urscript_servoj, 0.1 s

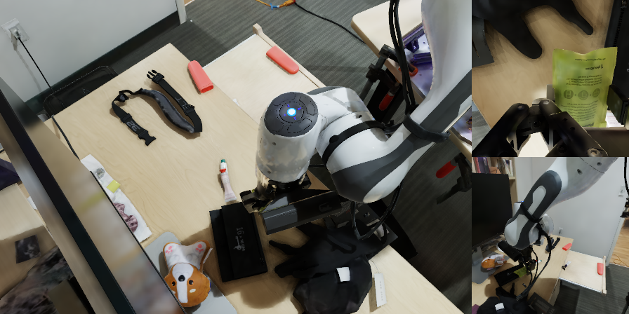R joints 17 37 -12 -109 15 146 94, 623 60 81, 1 3 -100, 99 -15 1, 56. Camera 808 257 832, -20 -40 -89, -89 46 0
servoj([0.2948, 0.6463, -0.2073, -1.9077, 0.2642, 2.5524, 1.6475])
rq_move(93)

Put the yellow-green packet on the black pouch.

servoj([0.3094, 0.7900, -0.2312, -1.6781, 0.2458, 2.4485, 1.7448])
rq_move(210)
